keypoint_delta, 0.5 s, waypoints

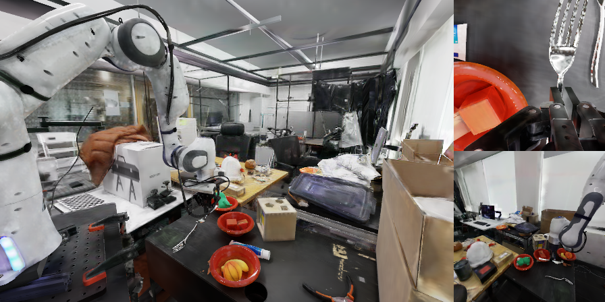R -91 443 754, 0 100 0, -94 0 35, 8. Camera 558, 0 20 98, 100 0 0

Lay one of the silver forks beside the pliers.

R638473341492501507506500492
